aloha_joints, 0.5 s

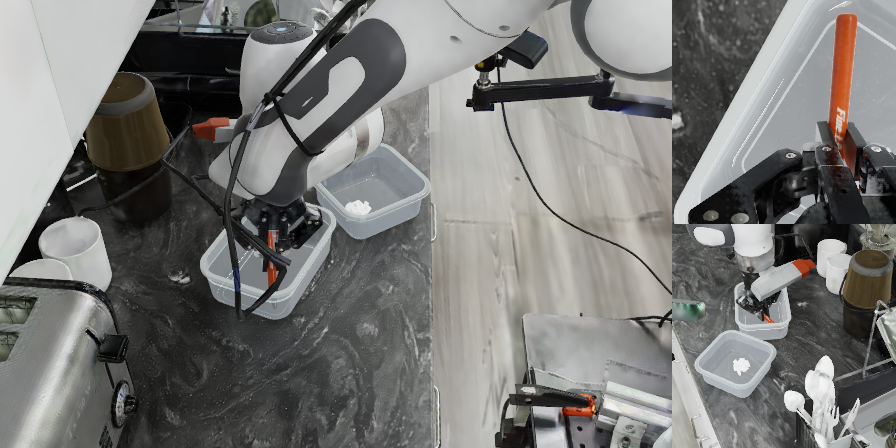R joints -9 25 -16 -120 18 147 -142, 550 -241 23, 9 3 -100, -97 -22 -9, 12. Camera 384 507 779, 7 -74 -67, -100 -10 -1
[-0.153, 0.433, -0.273, -2.095, 0.316, 2.560, -2.480, 0.14]

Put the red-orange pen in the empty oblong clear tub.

[-0.132, 0.345, -0.305, -2.106, 0.267, 2.489, -2.445, 0.37]
